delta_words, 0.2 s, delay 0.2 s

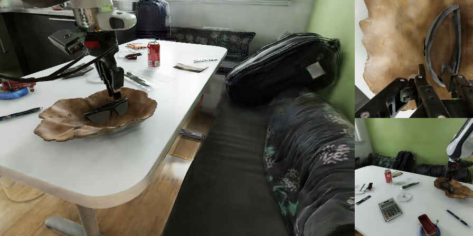R -167 242 531, 9 99 5, -63 2 78, 29. Camera 328, 2 51 86, 100 -4 0

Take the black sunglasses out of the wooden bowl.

R left 3 down 2 near 9 tipnear 2 open 1
